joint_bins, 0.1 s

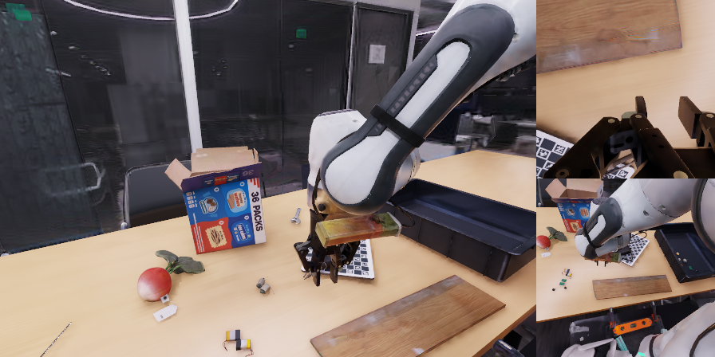R joints 25 6 -6 -142 2 149 32, 449 156 121, -2 1 -100, 27 96 1, 37. Camera 106 480 506, 83 -46 -32, -49 -87 -2

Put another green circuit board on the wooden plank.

132 131 130 132 128 127 136 107
